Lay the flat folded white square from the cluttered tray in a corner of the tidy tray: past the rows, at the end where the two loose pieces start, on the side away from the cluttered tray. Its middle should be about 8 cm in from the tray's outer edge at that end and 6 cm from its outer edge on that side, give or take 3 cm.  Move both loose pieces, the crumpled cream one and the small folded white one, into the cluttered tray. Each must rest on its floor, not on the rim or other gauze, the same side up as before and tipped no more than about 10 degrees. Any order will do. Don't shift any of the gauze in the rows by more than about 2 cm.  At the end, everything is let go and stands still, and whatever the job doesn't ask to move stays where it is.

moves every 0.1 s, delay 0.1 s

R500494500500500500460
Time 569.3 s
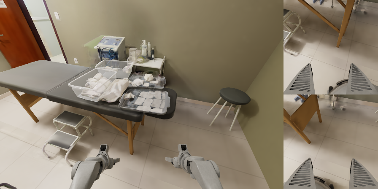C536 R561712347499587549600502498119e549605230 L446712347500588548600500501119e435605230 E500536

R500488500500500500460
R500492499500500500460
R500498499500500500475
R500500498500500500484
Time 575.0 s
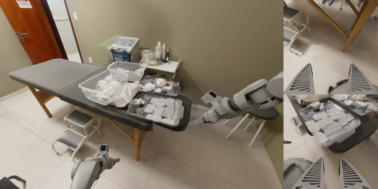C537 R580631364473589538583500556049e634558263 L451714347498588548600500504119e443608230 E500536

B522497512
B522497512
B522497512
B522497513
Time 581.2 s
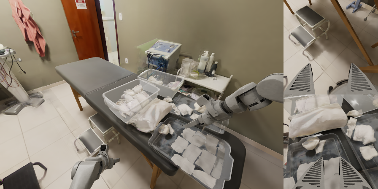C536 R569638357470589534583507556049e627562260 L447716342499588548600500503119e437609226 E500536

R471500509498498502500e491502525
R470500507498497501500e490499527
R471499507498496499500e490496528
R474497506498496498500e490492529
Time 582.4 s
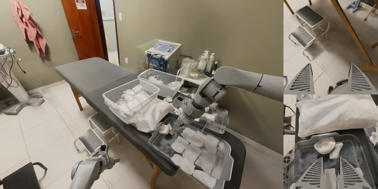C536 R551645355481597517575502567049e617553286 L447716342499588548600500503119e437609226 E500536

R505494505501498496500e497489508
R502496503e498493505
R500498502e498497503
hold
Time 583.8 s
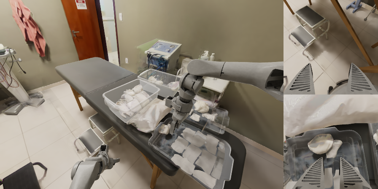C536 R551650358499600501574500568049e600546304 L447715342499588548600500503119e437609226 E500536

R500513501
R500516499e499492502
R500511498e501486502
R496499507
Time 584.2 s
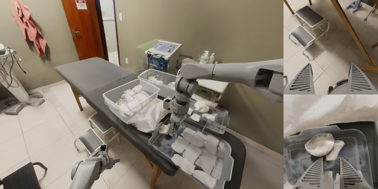C536 R551655357502600499573499568049e596545307 L447715342499588548600500503119e437609226 E500536

R496501504
R499505500
R501505499e501487502
R501504499e501483502
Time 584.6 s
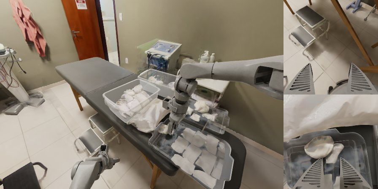C536 R550656358501600500573499568049e595543308 L447715342499588548600500503119e437609226 E500536

R497496504
R498498503501500501495
R498500499500500501495
R499501499500500500494
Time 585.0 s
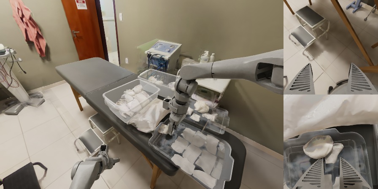C536 R550656359501600501573499568045e596539308 L447715342499588548600500503119e437609226 E500536

R499501499500500500494
R500501499500500500494
R500501500500500500494
R500501500500500500495
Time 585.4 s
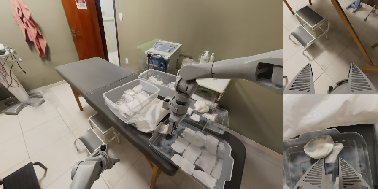C536 R550656359501600501573499568041e596539308 L447715342499588548600500503119e437609226 E500536

R501501500500500500495
R505496499500500500507
R509492499
R511489500e506480499
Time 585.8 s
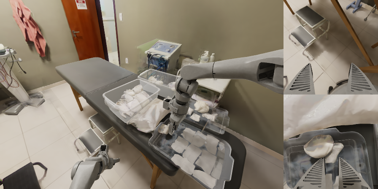C536 R551655358501600501573499568040e596538308 L447715342499588548600500503119e437609226 E500536

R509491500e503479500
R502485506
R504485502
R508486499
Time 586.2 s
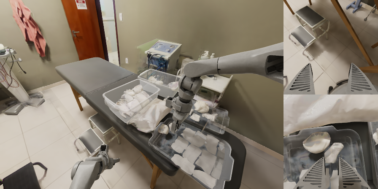C536 R554651358501600501573499568040e598532307 L447715342499588548600500503119e437609226 E500536

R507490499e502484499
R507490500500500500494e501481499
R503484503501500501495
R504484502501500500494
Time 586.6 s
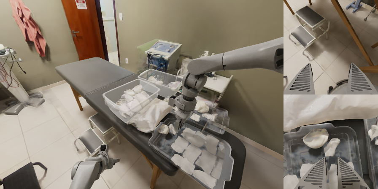C536 R557648357501600500573499568032e600527306 L447715342499588548600500503119e437609226 E500536

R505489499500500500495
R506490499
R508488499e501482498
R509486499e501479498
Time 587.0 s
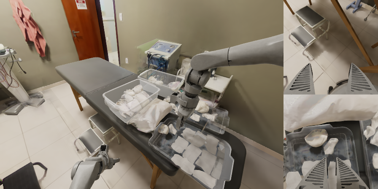C536 R560643357501600500574499568026e602523305 L447715342499588548600500503119e437609226 E500536

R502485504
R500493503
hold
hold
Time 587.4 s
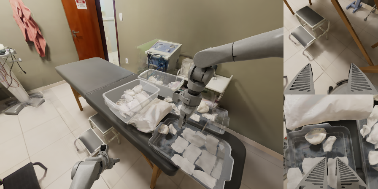C536 R561640357501600501573499568026e603519304 L447715342499588548600500503119e437609226 E500536

hold
R497504502500499500510
R493508502500498500510
R490511502499498500506
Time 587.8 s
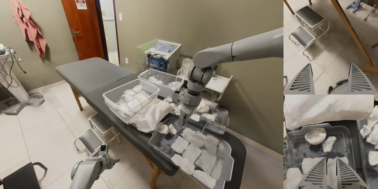C536 R560641357501600501573499568032e602519304 L447715342499588548600500503119e437609226 E500536

R489511503500498500512e488500508
R488510504500498500511e488499507
R489508503500498500506
R493506502
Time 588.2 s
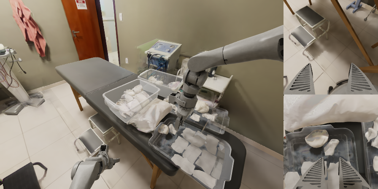C536 R557645358501600500571499570045e598520307 L447715342499588548600500503119e437609226 E500536

R495508501500500500505
R496509502
R496509501
R496508501
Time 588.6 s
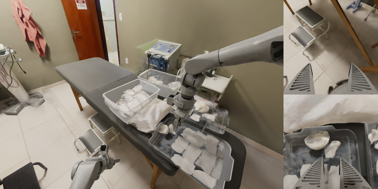C536 R556648358502600500571499571049e597521308 L447715342499588548600500503119e437609226 E500536

R496508502500499501500
R497505502
R498504501
R498505501e497499502
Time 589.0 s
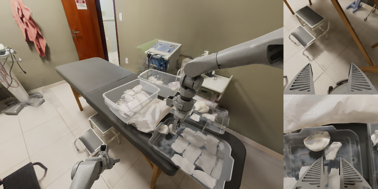C536 R555650359501600500570499571049e596523308 L447715342499588548600500503119e437609226 E500536

R498506501e496499502
R497504501
R498503501
R499504500
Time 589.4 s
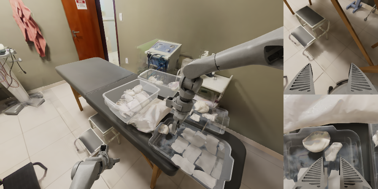C536 R555652359501600500570499572049e595523309 L447715342499588548600500503119e437609226 E500536

R499505499
R499504499
R500504500
R500504501
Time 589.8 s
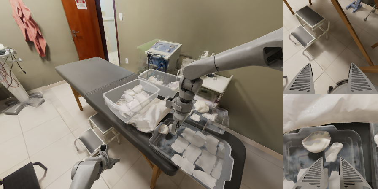C536 R554653359501600500570500571049e595524309 L447715342499588548600500503119e437609226 E500536

R500504501
R500503500
R500503500
R500503500
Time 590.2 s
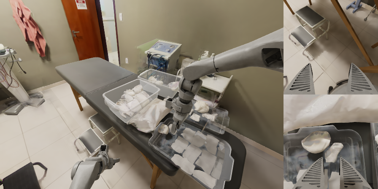C536 R554654359501600500570500571049e595524309 L447715342499588548600500503119e437609226 E500536

R501504501
R501504501
R500503501
R500503500
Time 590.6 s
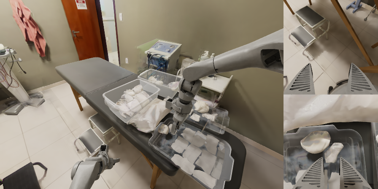C536 R555655359501600500570500571049e595525309 L447715342499588548600500503119e437609226 E500536

R500504500
R500503500
R501502501
R501501501
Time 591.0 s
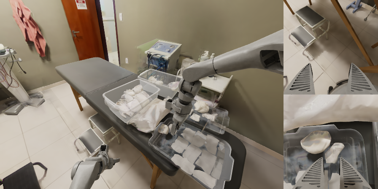C536 R554656359500600500570500571049e595525309 L447715342499588548600500503119e437609226 E500536

hold
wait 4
R500500501500500500495
R500500500500500500495
R500500500500500500494
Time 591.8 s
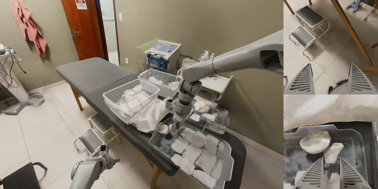C536 R555656359501600500570499571046e595525309 L447715342499588548600500503119e437609226 E500536

R500500500500500500494
R500500500500500500494
R500500500500500500494
R500500500500500500495
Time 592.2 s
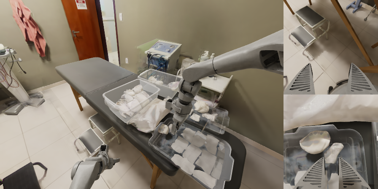C536 R555656359501600500570499571041e595525309 L447715342499588548600500503119e437609226 E500536

R500500500500500500495
R500500500500500500507
hold
hold
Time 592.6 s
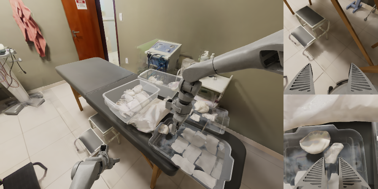C536 R555656359501600500570499571041e595525309 L447715342499588548600500503119e437609226 E500536

hold
R500499500
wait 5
R500499500
R500498499
R500496499
R500494499
R500496500
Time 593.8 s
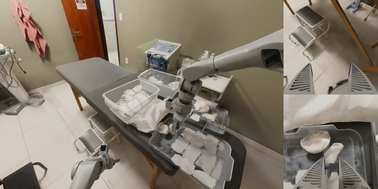C536 R555655359501600500570499571041e595524309 L447715342499588548600500503119e437609226 E500536

hold
hold
hold
R501494500
R504489499
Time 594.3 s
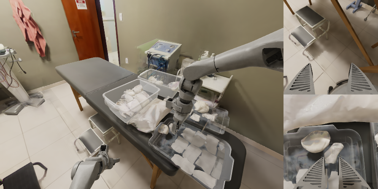C536 R555654359501600500570499571041e595524309 L447715342499588548600500503119e437609226 E500536

R504486499
R504488499
R506489499
R507489498
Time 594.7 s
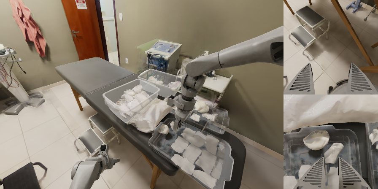C536 R556649358501600500570499571041e597521308 L447715342499588548600500503119e437609226 E500536

R508487499
R507489499
R507490499
R508489499
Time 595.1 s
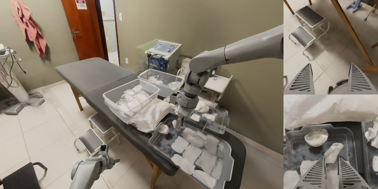C536 R559644358501600500570499571041e599518306 L447715342499588548600500503119e437609226 E500536

R508487499
R507489499
R504495500
R502499500e498495500
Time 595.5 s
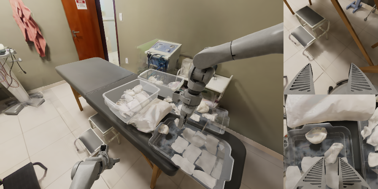C536 R561640357501600500570499571041e601515304 L447715342499588548600500503119e437609226 E500536

Re498496501
R497499501
R497500500
R497500500
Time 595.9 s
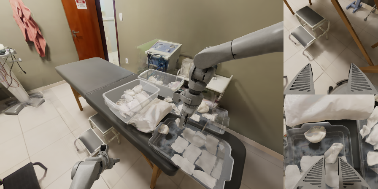C536 R562640357501600500570499571041e601514304 L447715342499588548600500503119e437609226 E500536

R497500500
hold
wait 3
R501501504e500501500
R505502515502501502500e502502499
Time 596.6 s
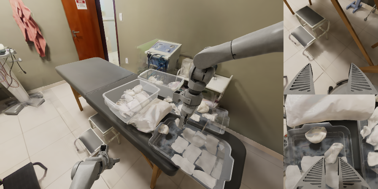C536 R562640357501600500570500571041e601514304 L447715342499588548600500503119e437609226 E500536

R512503531506500504500e507504497
R521505540508500504500e511506494
R527504545508499505500e512508493
R536503545508496505500e513509492
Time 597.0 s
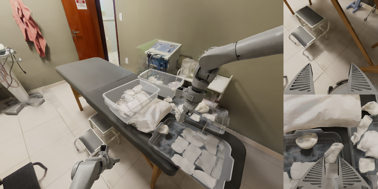C536 R566640370495600508569498572041e604515303 L447715342499588548600500503119e437609226 E500536

R545502539507493504500e515509490
R551502528505491502500e515510489
R558504515502489499500e515511489
R563506499499487497500e515511488
